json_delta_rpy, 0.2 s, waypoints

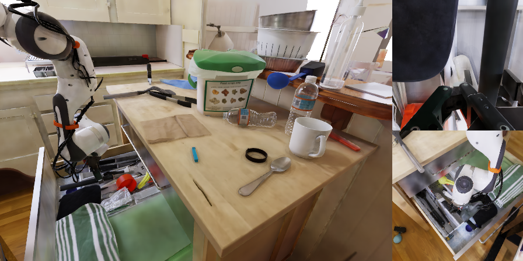R 431 184 -361, 10 -3 -99, 27 96 0, 46. Camera 197 -634 310, 66 58 -47, 68 -73 4

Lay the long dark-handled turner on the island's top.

{"arm": {"position": {"x": 2.0, "y": 1.9, "z": -8.9}, "rotation": {"roll": 0.2, "pitch": -0.1, "yaw": -0.1}}}
